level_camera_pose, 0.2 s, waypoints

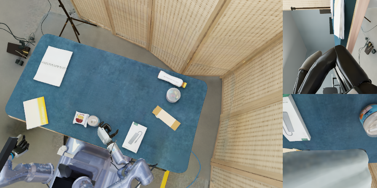R -196 1232 97, 26 84 48, -88 0 47, 98, tips -18 75 134, -25 157 139, -29 80 83, -46 75 78, -61 73 66. L -824 1346 43, -10 3 99, -4 100 -3, 32, tips 14 93 117, 34 119 142, 31 75 86, 43 76 68, 56 77 54. Camera 1385, 0 97 25, 100 0 0
R451808274526584548412500547098t500500500i500500500m500500500r500500500l500500500 L294837261490503599496600497032t500500500i500500500m500500500r500500500l500500500

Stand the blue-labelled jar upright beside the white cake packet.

R453807274526583549412500548105t500501500i500499500 L294837261490504599496600496038t500501499i500499500
